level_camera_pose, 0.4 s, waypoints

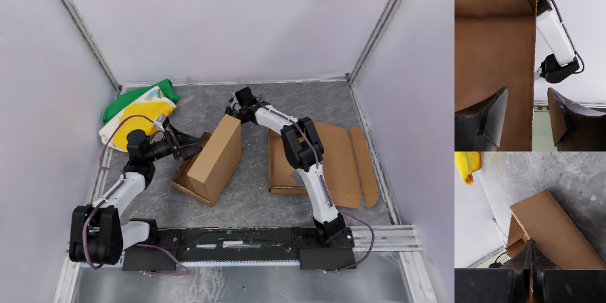R -80 910 585, -79 60 8, 60 80 -7, 0. L -127 739 432, 88 8 46, 9 -100 0, 47. Camera 982, -3 88 48, 100 4 0
R480728396421560508560580493000 L468685358588508546509400500047

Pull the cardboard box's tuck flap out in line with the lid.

R480729396422562509562578492000 L479685358588507547508400500047
